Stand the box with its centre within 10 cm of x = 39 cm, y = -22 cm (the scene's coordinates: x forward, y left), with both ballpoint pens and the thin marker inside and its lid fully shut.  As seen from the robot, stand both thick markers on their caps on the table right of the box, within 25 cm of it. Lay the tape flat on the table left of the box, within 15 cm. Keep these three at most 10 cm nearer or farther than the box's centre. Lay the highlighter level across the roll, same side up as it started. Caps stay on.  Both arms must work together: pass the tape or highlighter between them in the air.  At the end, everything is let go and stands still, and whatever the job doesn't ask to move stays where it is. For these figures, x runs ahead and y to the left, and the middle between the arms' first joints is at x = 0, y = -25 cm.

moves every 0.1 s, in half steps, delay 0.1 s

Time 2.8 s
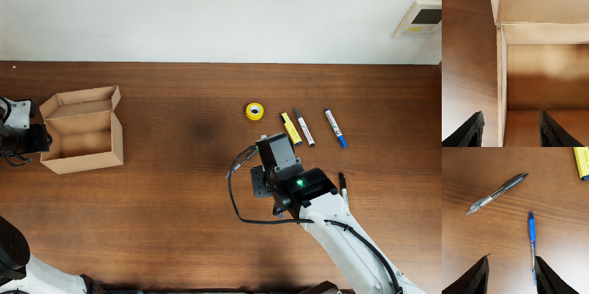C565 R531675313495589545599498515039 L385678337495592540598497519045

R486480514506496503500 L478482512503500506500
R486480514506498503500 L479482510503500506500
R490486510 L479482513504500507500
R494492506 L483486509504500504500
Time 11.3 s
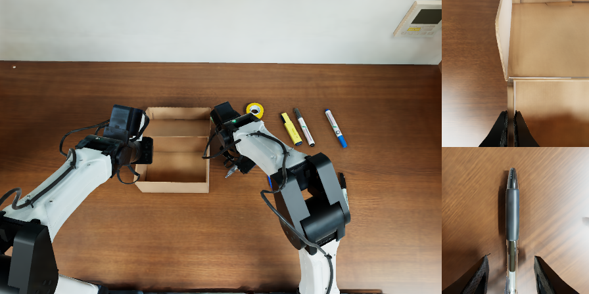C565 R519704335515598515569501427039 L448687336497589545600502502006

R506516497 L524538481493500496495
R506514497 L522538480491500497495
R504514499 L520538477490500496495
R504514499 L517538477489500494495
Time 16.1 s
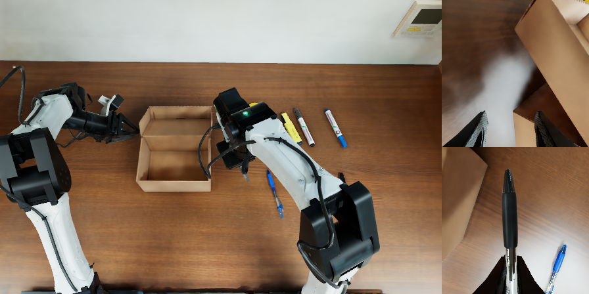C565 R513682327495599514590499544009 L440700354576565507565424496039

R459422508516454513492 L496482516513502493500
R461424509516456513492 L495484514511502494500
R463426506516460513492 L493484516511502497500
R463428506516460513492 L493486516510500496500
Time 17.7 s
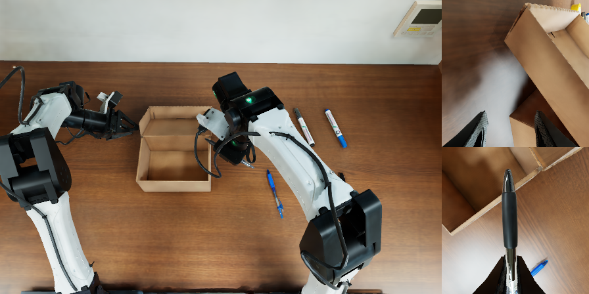C565 R507670326484598512558500582009 L440698357579561510562422491039

R487474502506498506492
R494482500504498504492
R499486499
R499490499
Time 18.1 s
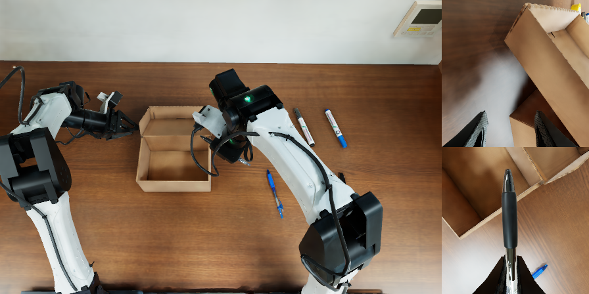C565 R505668326481597513556499583009 L440698357579561510562422491039

R500494500
hold
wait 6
R470502502500494500492
R441504504500490500492
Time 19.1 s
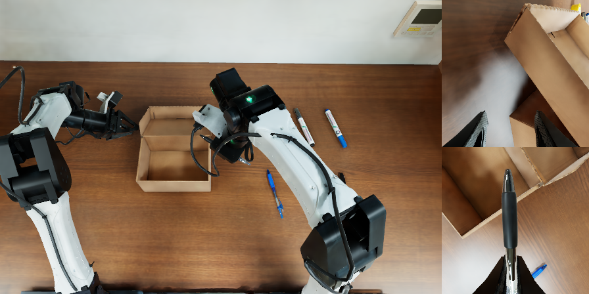C565 R504666326480597515556499583009 L440698357579561510562422491039

R425510502499486499492
R422530502493486496492
R424542504490488493492
R428538505491490494492
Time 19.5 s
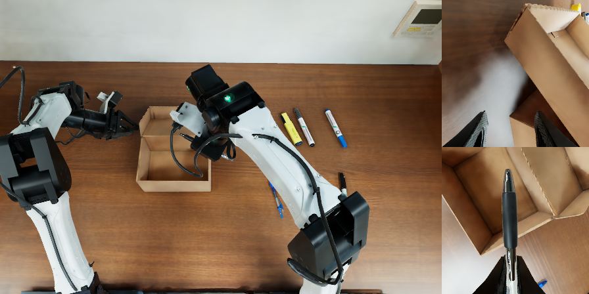C565 R492663326477596516547497588009 L440698357579561510562422491039

R425536505493490496492
R424536507493490496492
R427540507493490496492
R436562505493492493492
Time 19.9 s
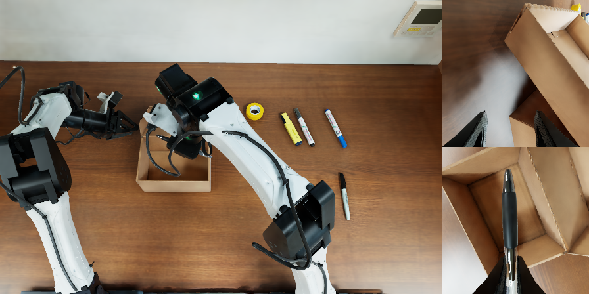C565 R479663327475596514539497592009 L440698357579561510562422491039

R446580504493494493492
R468596505493496493492
R482604507494500494492
R503614500491502492492
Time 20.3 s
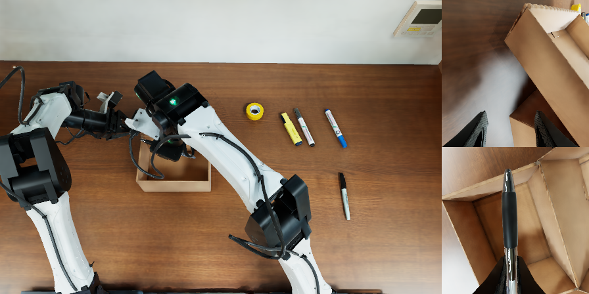C565 R469669328473595514534496594009 L440698357579561510562422492039

R513622493487502490492
R514616491487502490492
R514608491490502490492
R515590490490502490492
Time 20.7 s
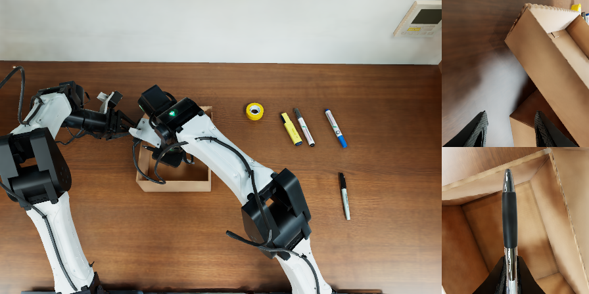C565 R468681329473595514533496594009 L440698357579561510562422492039

R517590488489502489492
R514588491490504490492
R515592490490504490492
R518592487489502489492
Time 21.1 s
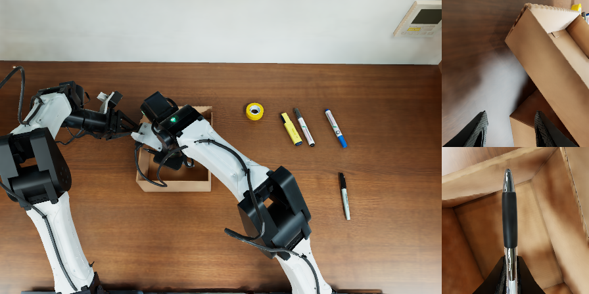C565 R467687329473595514533496594009 L440698357579561510562422492039

R520582486486502489492
R518576487489502489492
R517574488490502490492
R517578488489504489492
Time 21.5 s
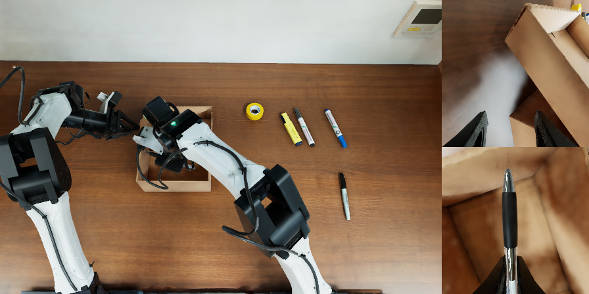C565 R467691329473595514533496594009 L440698357579561510562422492039

R518578487489504489492
R518580487489502489492
R520576486489502489492
R520570486489502489492
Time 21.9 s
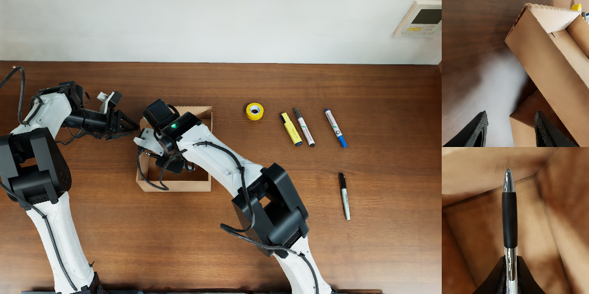C565 R467693330473595514533496594009 L440698357579561510562422492039

R520564486489502489492
R518562487490504490492
R518562487490502490492
R518552487490502490492
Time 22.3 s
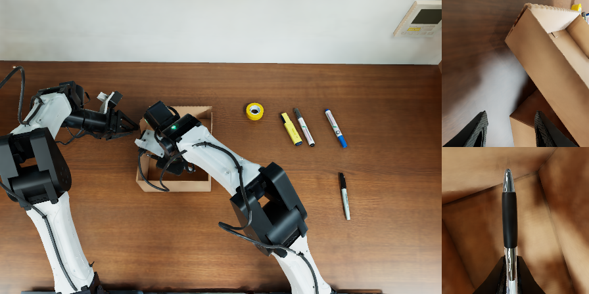C565 R468697329474596512533497594009 L440698357579561510562422492039

R513530493494502494492
R506506500
R503498503
R501496504
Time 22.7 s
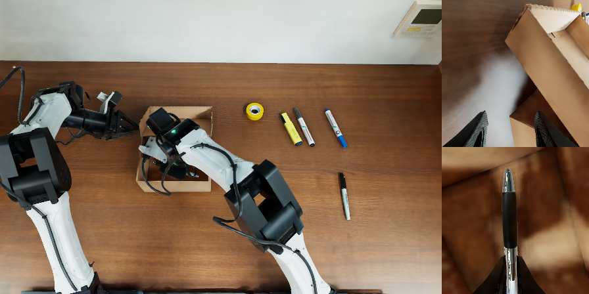C565 R469702327477597509534499594009 L440698357579561510562422492039

R501496504
R500496503
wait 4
R501498501500500500531
R499498501500500500531
R499498501500500500520
hold
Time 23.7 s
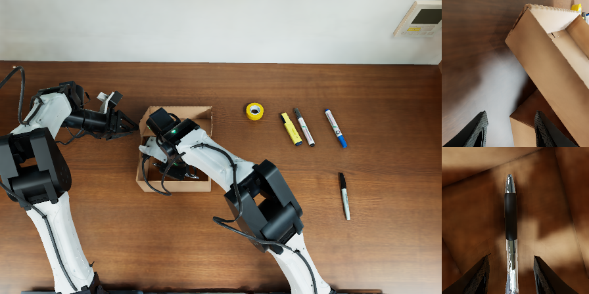C565 R469702327478597509534499594038 L440698357579561510562422492039

hold
hold
R501478501
R504460501
R503426506
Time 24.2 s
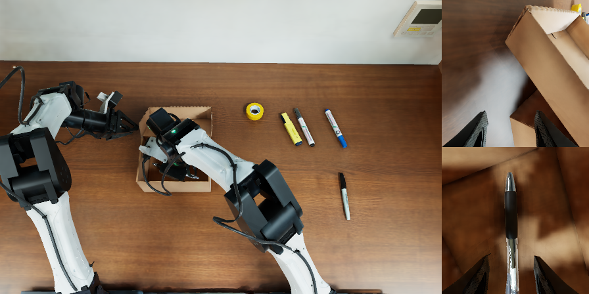C565 R470702326479597508534500594038 L440698357579561510562422492039

R500396511506500506500
R497360517509502508500
R500332520511504511500
R497360523514504514500
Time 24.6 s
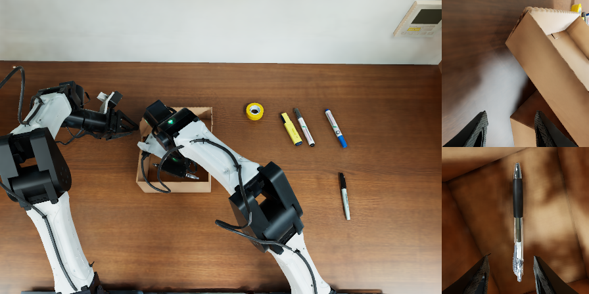C565 R472692325483599503534503594038 L440698357579561510562422492039

R524386512516518513500
R558410495509534508500
R585438482503540503500
R593456479503542503500
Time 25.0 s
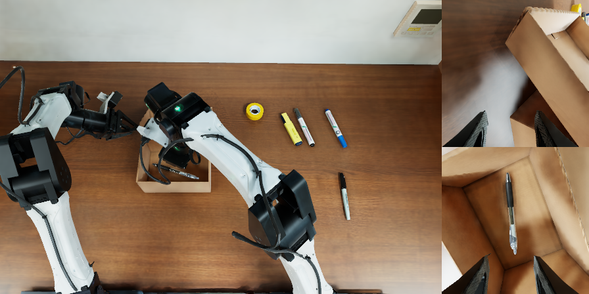C565 R476677325480598509543500591038 L440698357579561510562422492039

R592476478503540503500
R563484484501528501500
R563486484501528501500
R569488481504530501500
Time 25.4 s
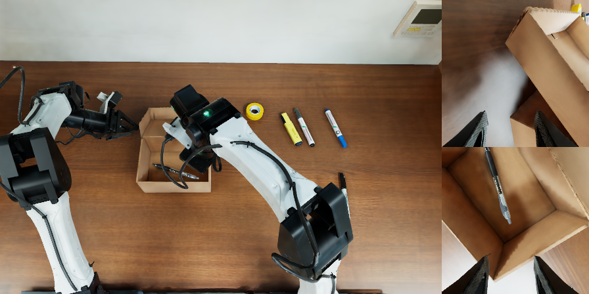C565 R489674322482598512558501581038 L440698357579561510562422492039

R586488475504534501500
R563480486506526503500
R562490485506526503500
R568508482504528501500
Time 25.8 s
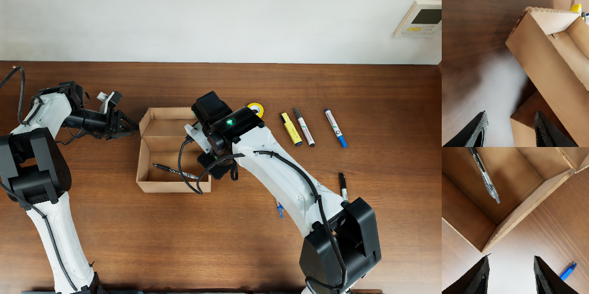C565 R500674319484598515570501572038 L440698357579561510562422492039

R585518473500534500500
R561506484503526500500
R556508485504526501500
R561516484504526501500
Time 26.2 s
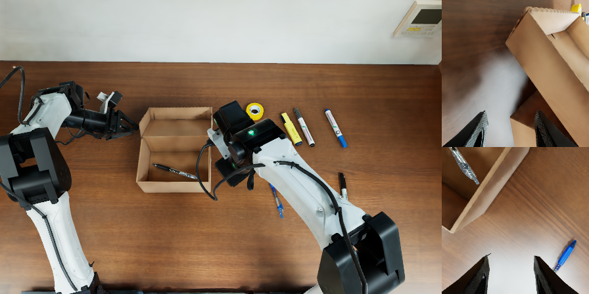C565 R510678316487598516579501561038 L440698357579561510562422492039

R579528476503532500500
R558516484503524500500
R556516482503524500500
R562522482504528501500
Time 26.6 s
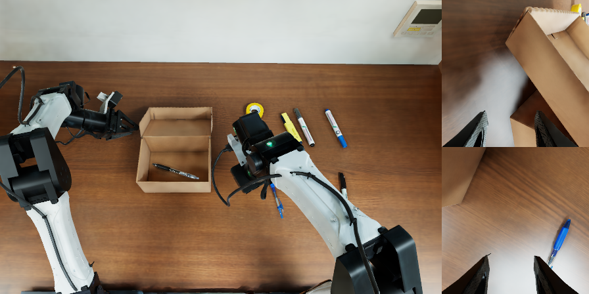C565 R520682313490598517587500549038 L440698357579561510562422492039

R572526478503530500500
R558520481501524499500
R548514485503520500500
R541512487503518500500
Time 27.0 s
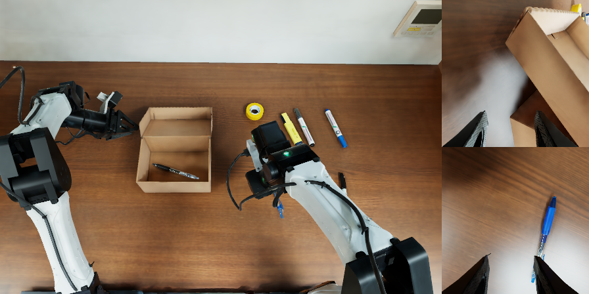C565 R530687311493598518593500537038 L440698357579561510562422492039

R539510488503516500500
R532508490506514500500
R527506493506512500500
R523504491504510499500
